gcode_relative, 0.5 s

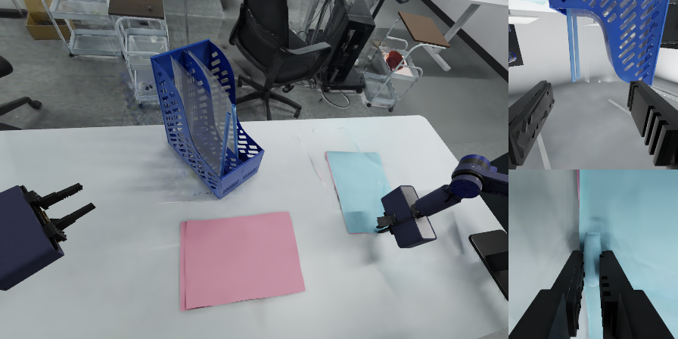R 372 -591 21, 1 0 -100, 98 -22 1, 8. L 551 157 204, 44 -90 -1, 90 44 0, 44. Base. Head -20 60. Camera 291 -22 671, 47 -30 -83, -29 -94 18

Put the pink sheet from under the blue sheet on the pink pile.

T1 G91 G1 X3.5 Y6.6 Z5.3 A0.0 B0.1 C0.0 S0.0
